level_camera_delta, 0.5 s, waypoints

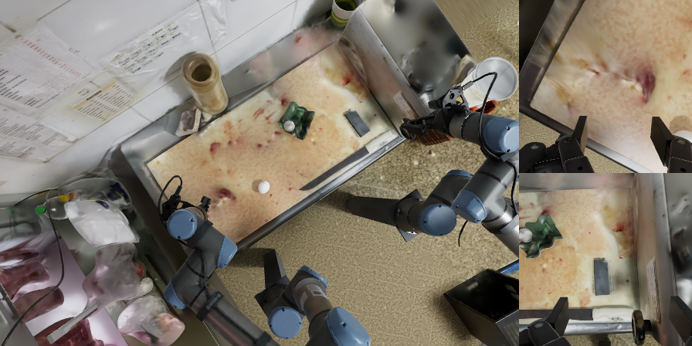R 480 1028 229, -25 89 37, 84 1 54, 87. L -201 1176 -94, 0 100 0, 44 0 90, 59. Camera 1447, 0 100 4, 100 0 0

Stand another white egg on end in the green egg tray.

R340602431466545486481 L500500500500500500499
